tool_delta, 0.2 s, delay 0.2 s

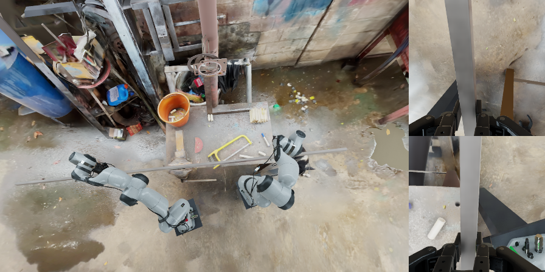R 498 1706 327, -18 95 -24, 14 -22 -96, 23. L -859 1690 194, 34 91 -25, -4 28 96, 23. Camera 1889, -5 96 28, 100 6 0

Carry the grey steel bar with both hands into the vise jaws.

R500488502524501501477 L504507511470502502477
